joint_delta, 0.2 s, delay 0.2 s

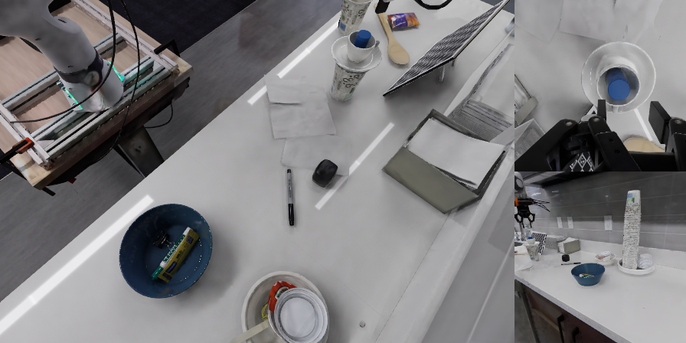R joints 28 37 16 -56 -10 92 -18, 579 442 268, 0 0 -100, -86 51 0, 45. Camera 773 -127 605, -30 34 -89, 74 67 0

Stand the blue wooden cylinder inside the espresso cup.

R508521498532494485495499
